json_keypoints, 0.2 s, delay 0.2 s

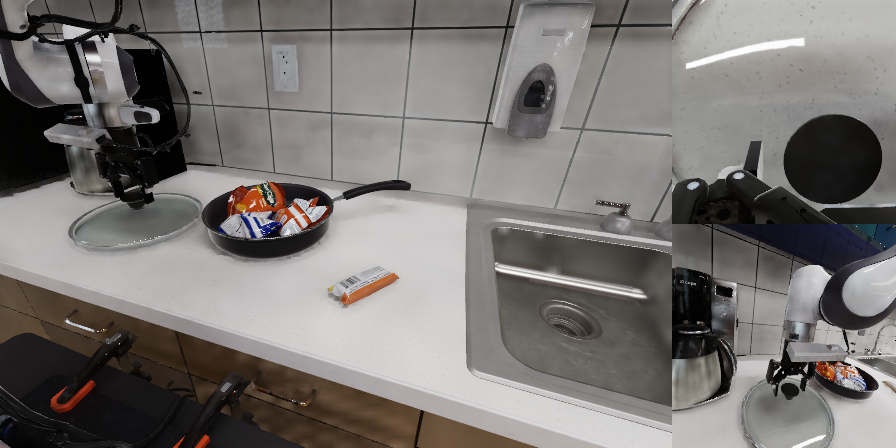R 492 345 55, -4 0 -100, 2 100 0, 88. Camera 9 -328 361, 83 31 -47, 35 -94 0
{"arm": {"points": [496.3, 344.6, 174.7, 490.9, 290.9, 54.8, 492.6, 398.5, 54.8]}}

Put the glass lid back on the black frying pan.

{"arm": {"points": [495.4, 345.5, 168.0, 493.2, 291.6, 48.2, 496.0, 398.8, 47.9]}}
